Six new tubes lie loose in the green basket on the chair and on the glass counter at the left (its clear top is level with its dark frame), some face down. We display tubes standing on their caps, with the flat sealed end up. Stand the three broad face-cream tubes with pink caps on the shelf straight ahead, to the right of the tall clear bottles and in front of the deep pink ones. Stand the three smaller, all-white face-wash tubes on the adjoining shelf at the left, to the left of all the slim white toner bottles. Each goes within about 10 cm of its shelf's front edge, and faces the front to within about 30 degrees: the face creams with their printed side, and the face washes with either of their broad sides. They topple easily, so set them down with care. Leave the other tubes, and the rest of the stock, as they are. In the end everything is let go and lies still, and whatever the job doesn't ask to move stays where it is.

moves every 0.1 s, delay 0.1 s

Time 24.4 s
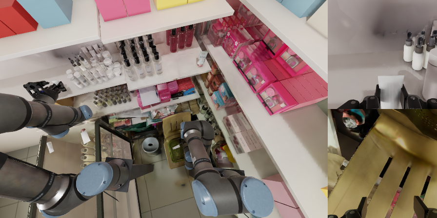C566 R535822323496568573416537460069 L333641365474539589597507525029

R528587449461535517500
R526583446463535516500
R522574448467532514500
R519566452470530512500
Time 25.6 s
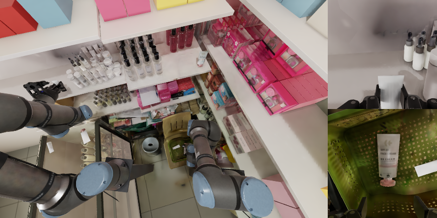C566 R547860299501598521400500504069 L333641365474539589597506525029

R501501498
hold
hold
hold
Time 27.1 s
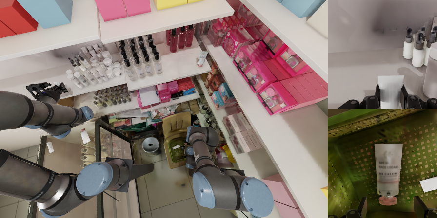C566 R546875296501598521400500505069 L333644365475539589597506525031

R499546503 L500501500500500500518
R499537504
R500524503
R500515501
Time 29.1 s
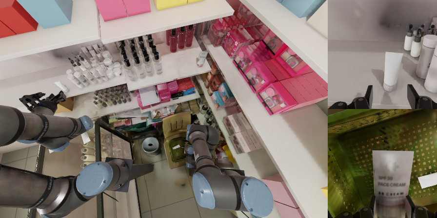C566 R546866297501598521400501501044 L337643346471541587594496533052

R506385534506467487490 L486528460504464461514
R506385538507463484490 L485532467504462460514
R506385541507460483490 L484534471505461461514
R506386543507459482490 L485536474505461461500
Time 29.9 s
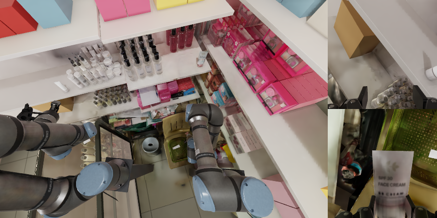C566 R549813316510593534420528446044 L330658330456560566537445575066

R504386544508458478490 L489542479506457465500
R503385543509459477490 L490542480507456466500
R502385542509459476490 L491542481507456467500
R501384541510460475490 L493543481507455468500
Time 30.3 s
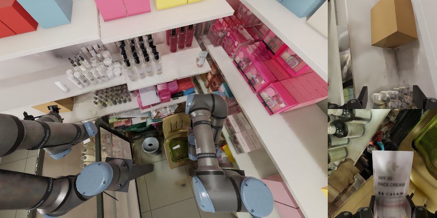C566 R550782328512588546454546424044 L327669325454572552485436576066

R501384539511461474490 L494543481506454468500
R500383538512462472490 L495543481506453469500
R499383537513463470490 L496542481505453470500
R498382535514464469490 L497542482505453471500
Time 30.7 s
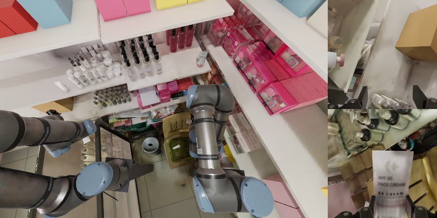C566 R550758337514582556487558419044 L326679321457581540447441561066

R497382534515465468490 L498542482505452471500
R496382533516466467490 L499541483505452472500
R495382532516467466490 L501541484504451472500
R494381531517468465490 L502540484504451472500
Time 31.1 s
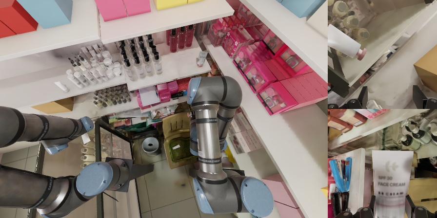C566 R550730345515570570527565429044 L325689316464589528416456531066

R493381530517469464490 L503540484503451473500
R491380530518470464490 L503538485502452474500
R490380529519471463490 L504536486502453475500
R488381529520471462490 L504532488501457477500
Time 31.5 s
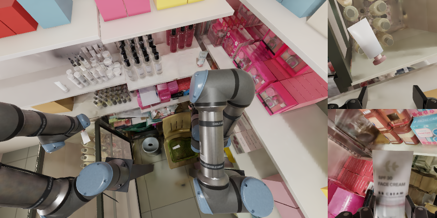C566 R548702353513555583562560450044 L326698313476595518403477492066

R488381529521472461490 L504528489501461480500
R486382532522473460490 L503523492501468483500
R485383534523473459490 L503518493500474486500
R482388543524474459490 L502512496500482491500
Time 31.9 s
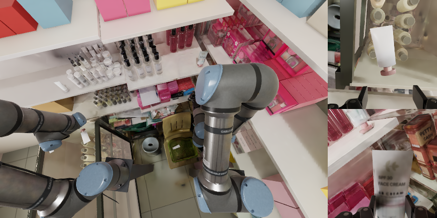C566 R544670362505534594590539481044 L327706310489599513410496458066

R480393552525475459490 L501507497500489494500
R479413565522478464490 L500504499500494497500
R478432576519482469490 L500502499500497498500
R482459577513488479490
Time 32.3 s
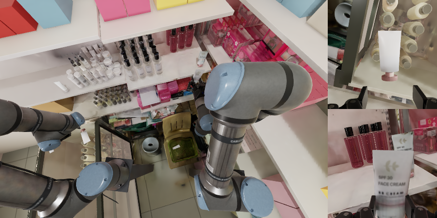C566 R539647376493516598599509505044 L327708309493599512414500450066

R486480576508493487490
R490494564505496493490
R491503553502498496490
R494504536
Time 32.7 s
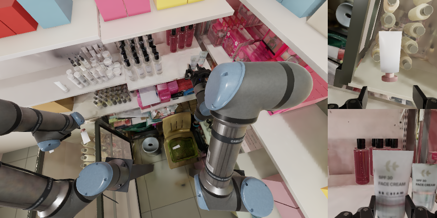C566 R537642391489510599599498511044 L327708309493599512414500449066

R496503522
R498502511
R499501505
hold
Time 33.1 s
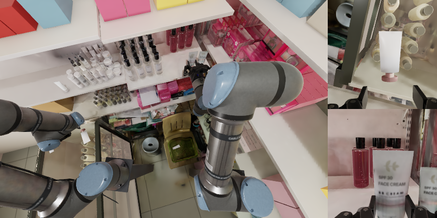C566 R535643399488510599599497512044 L327708309493599512414500449066

hold
R500500498
R500499498
R500499498
R500499498
R500499498
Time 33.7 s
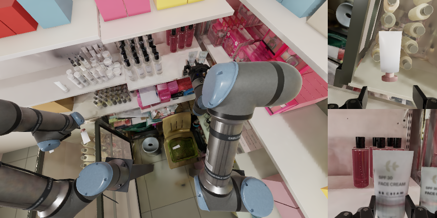C566 R535643399488510599599497512044 L327708309493599512414500449066

hold
hold
hold
hold
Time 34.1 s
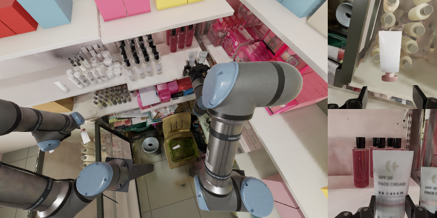C566 R535643398488510599599497512044 L327708309493599512414500449066

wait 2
R500505501 L498509502
R500510501 L495518504
R500513501 L492532507
R500515501 L489543510500501500500
R500512500500499500519 L488553510
R500508500500499500519 L488559511
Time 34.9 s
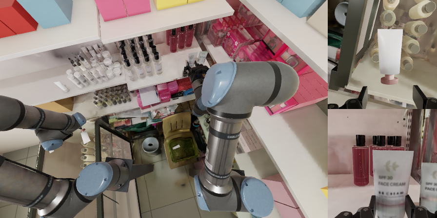C566 R535645399488510599599497512044 L326714310493599512414500449066

R500505500500499500519 L490557509
R501503501500500500519 L493554508
R501502501500500500519 L495544506
R501502501 L497536505
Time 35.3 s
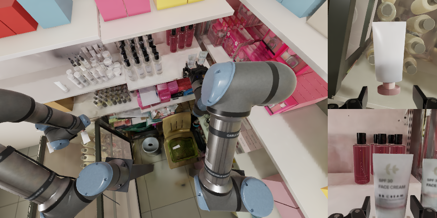C566 R535646399488510599599497513062 L323728312493599511414500450066

R501502500 L498524503
L499515502
L499508502500500500460
L499504502500500500460
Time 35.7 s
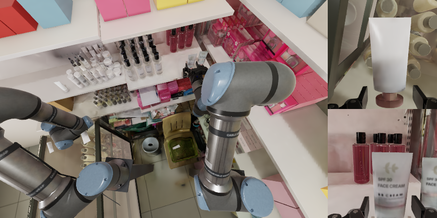C566 R535647399488510599599497513063 L323735313493599511414500450066

L499502502500500500460
hold
L500499501501500500460
L502496498500500500463
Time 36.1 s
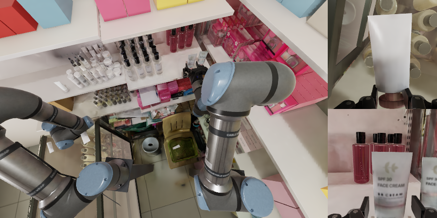C566 R535647399488510599599497513063 L322735314493599512414500450037

L500500500500500500463
L500500500500500500463
hold
hold
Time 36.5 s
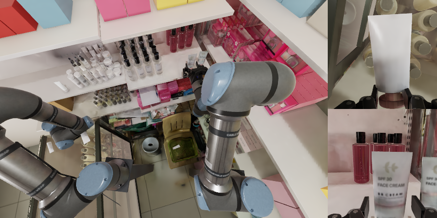C566 R535647399488510599599497513063 L322735314493599512413500450037

L503501496
L503500495
L504499494
L506499490
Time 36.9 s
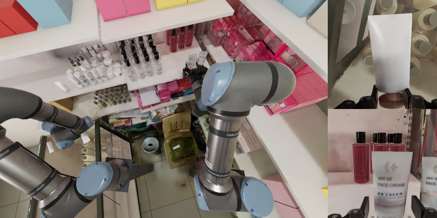C566 R535647399488510599599497513063 L322735314493599512413500450037

L506499490
L505499491
L504499493
L503499495
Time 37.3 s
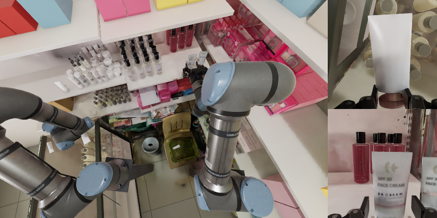C566 R535647399488510599599497513063 L323735313493599512413500450037

L502499496
L502499497
L501499498
hold
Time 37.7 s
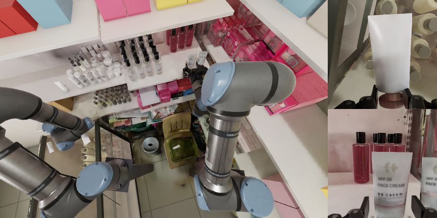C566 R535647399488510599599497513063 L323735312493599512413500450037

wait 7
R501499491 L500489499
R502498482 L500479499
R505495467 L503461501501503500490
R508492454 L506447503501507501490
R499492439503497502500 L517441507503520502490
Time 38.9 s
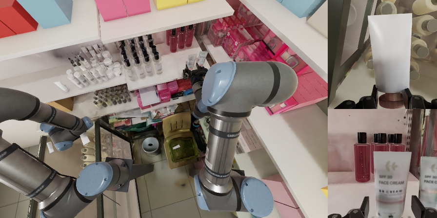C566 R536646393488510599599497513063 L324730311493599512413500451037

R489493428506494504500 L528439510505531503490
R469497421512486508500 L538443513507542504490
R452501418517480511500 L545447515508549505490
R438507419522473513509 L550451516509553506490
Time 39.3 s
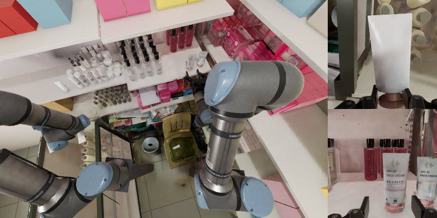C566 R533645379482504598598499518063 L329717314495598516404500471037

R429510419525469515509 L553455517510555507490
R425514419528465515509 L554457517511556508490
R424517418529463515509 L555459516511556508490
R426521417530461513500 L556461515511556508490
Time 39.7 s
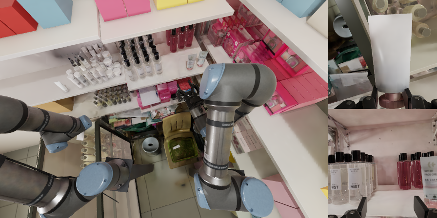C566 R517646360460481590591505542071 L342707318499597526401495516037

R430524417531459512500 L556462515512556509490
R434526419531458509500 L556463514512556509490
R438527420531458507500 L557464513512556510490
R439524427530459504500 L557465512513556510490
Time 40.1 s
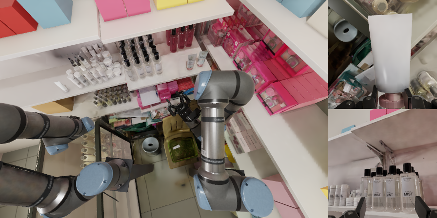C566 R500650341437455563571499570072 L355698321507594533420485558037

R440521433529460503500 L557466511513555510490
R441509448524467501500 L556466510514555511490
R442498462519474500500 L556467510514555511490
R450489478512483500500 L555467509514555512490
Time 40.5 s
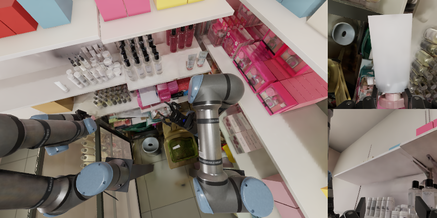C566 R483654323423441524543480588072 L371689325517591539461470587037

R457482490507490500500 L555468508515555512490
R470485497503495500500 L555469507515555512490
R481489500 L554469506515555512490
R490494501 L553470505516554512490
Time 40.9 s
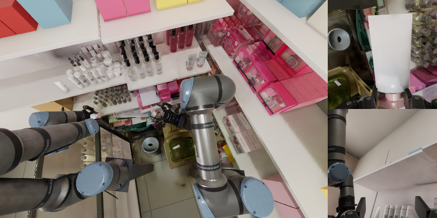C566 R474651321421440515536475590072 L382682327525588540501459591037

R495497501 L553470504516554512490
R498498500 L552471503517554512490
L551472502517554512490
L550473501518554512490
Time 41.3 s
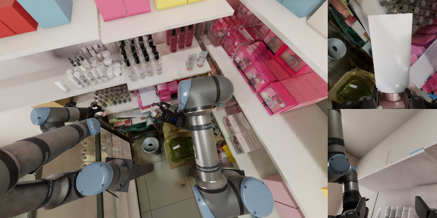C566 R472650321421440514535475590072 L395675328534586537544450574037

L549473501518554512490
L548474501519553512490
L547475500519553512490
L546476500520553512490
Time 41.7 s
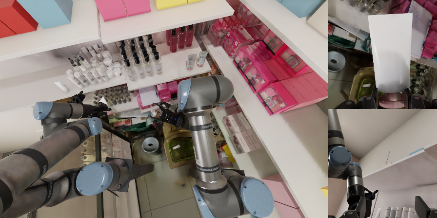C566 R472650321421440514535475590072 L407669328541585533576448539037

L546477500520553512490
L545478500521553511490
L545479500521553511490
L544480500522553511490
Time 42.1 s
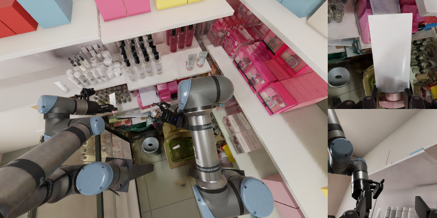C566 R472650321421440514536475590072 L418664328546584527588454493037

L544481500522553511490
L544482500522553511490
L543484500522553510490
L542485500523552510490
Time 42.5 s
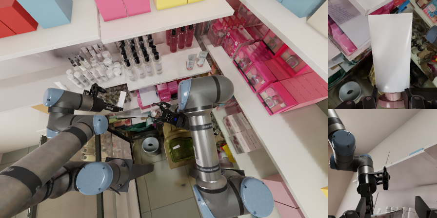C566 R472650321421440514536475590072 L429660328549584521579467448037

L542486500523552510490
L542487500523552510490
L541488500524552510490
L541489500524552509490
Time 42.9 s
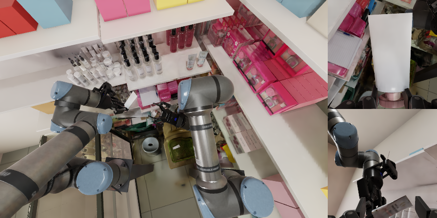C566 R472650321421440514536475590072 L439657328550585515550485415037

L541489500524552509490
L540490500523551509490
L539490500523550509490
L535491500521546508490
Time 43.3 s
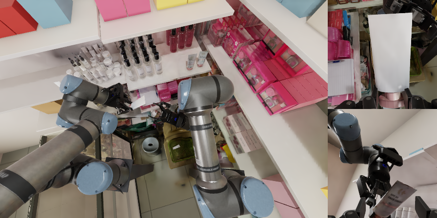C566 R472650321421440514536475590072 L448655328549587510509506401037

L531492500519541507490
L525493500516534505490
L521494500513528504490
L514495501509519503490
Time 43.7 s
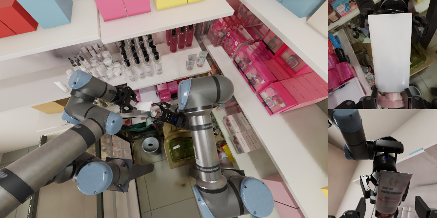C566 R472650321421440514536475590072 L456653328546588507474521406037

L509496501506512502490
L505497501504506501490
L502498500502503500490
hold
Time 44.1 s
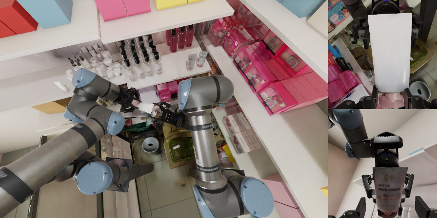C566 R472650321421440514535475590072 L459652328546589506462526411037

hold
hold
hold
hold
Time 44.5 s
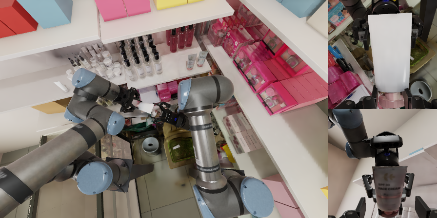C566 R472650321421440514535475590072 L459652328546589507461527412037

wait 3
R494496502
R487492503
R480487505
R476483505
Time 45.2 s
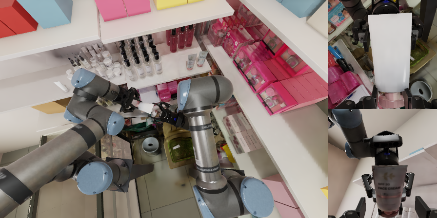C566 R471649321421440514535475590072 L459652328546589507461527412037

R477483505
R479484504
R485488503500500500460
R490491502500500500460
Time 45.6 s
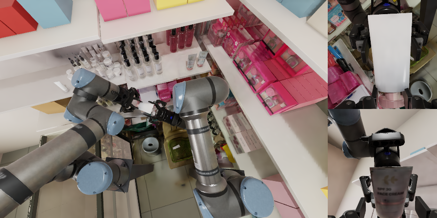C566 R466646322421440514535475590072 L459652328546589507461527412037

R495495501500500500460
R497497501
R499498501500500500460
R499498500501500500460
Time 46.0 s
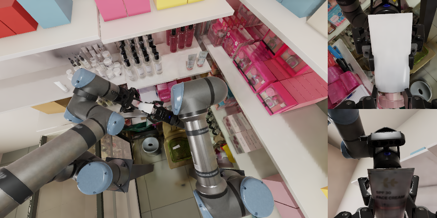C566 R464645323421440515536475590044 L459652327546589507461527412037

R499499499501499499460 L501499501500500500524
R499499499501499500460 L501499501500500500524
R499499499500499500460 L501500501500500500524
L501499501500500500524
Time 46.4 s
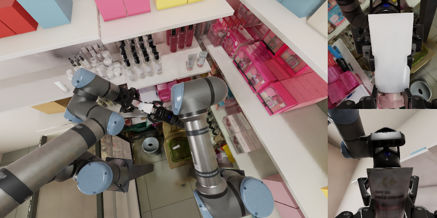C566 R464644323421440514535475590043 L459652327546589507461527412039

L501499501500500500521
L501499501500500500505
hold
hold
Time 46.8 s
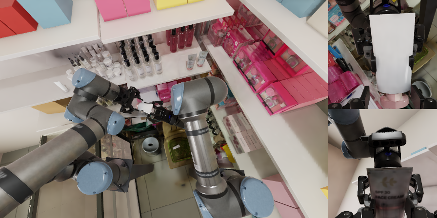C566 R464644322421440514535475590043 L459652328546589506461527412061

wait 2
R507506498 L495491499500500500507
R515512497501500500490 L490483498501500500507
R528516503496504498490 L483467497501500500507
R540519511491509497490 L477454497501500500507
R546512525482517495490 L457454495501501501500
